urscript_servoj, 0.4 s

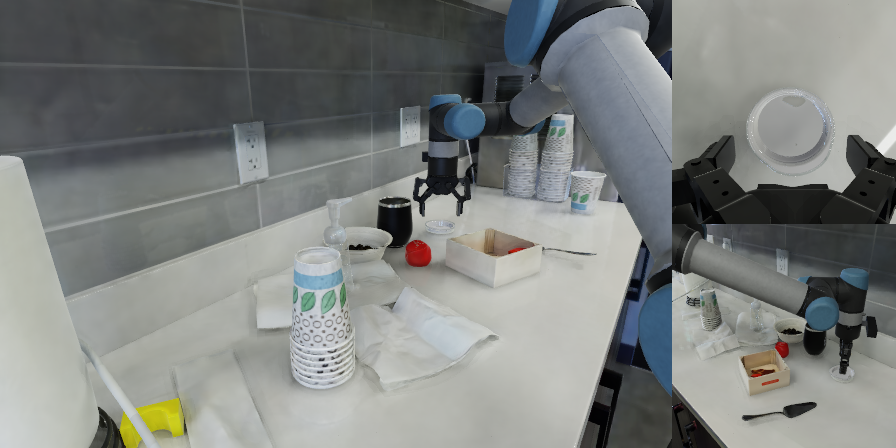R joints -214 -42 65 -113 -90 11, 721 -321 48, 0 0 -100, -70 -71 0, 85. Camera 80 529 368, 75 -58 -31, -62 -78 -4
servoj([-3.7309, -0.7244, 1.1291, -1.9737, -1.5720, 0.1862])
rq_move(1)

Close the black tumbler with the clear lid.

servoj([-3.7324, -0.7069, 1.1303, -1.9919, -1.5720, 0.1850])
